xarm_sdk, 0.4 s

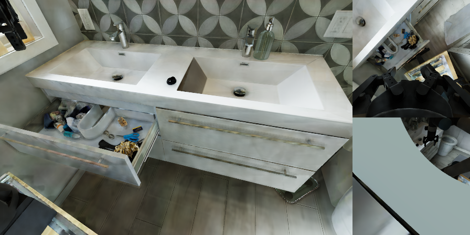R 326 5 302, -4 2 -100, -66 -75 1, 85. Camera 28 -505 445, 66 26 -70, 30 -95 -6
arm.set_servo_cartesian([326.1, 4.8, 302.4, 179.3, 2.7, -41.2])
arm.set_gripper_position(850)

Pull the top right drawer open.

arm.set_servo_cartesian([334.9, -18.5, 284.3, 181.1, 0.9, -44.0])
arm.set_gripper_position(413)
